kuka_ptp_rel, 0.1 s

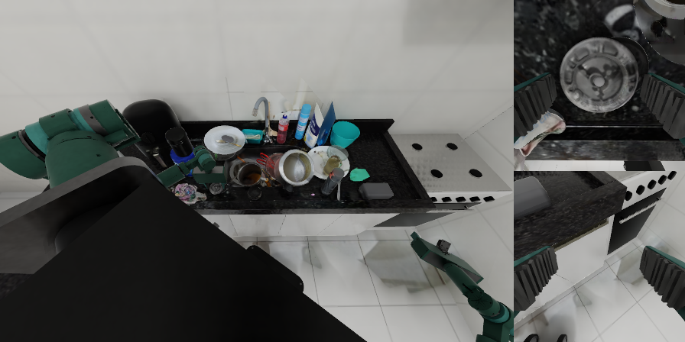R joints -102 79 115 -98 25 43 -12, 562 -455 99, 75 2 -66, 2 -100 -1, 80. L joints 90 81 -86 -96 -10 95 -55, 283 486 35, 1 1 -100, 57 -82 0, 80. Torso joints 186. Base. Head 34 56. Camera 50 45 846, 46 32 -83, 56 -83 -1

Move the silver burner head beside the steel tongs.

L: PTP_REL {A1 0.00, A2 0.03, A3 0.00, A4 0.20, A5 0.04, A6 -0.20, A7 0.02}
L: GRIP(79.8)
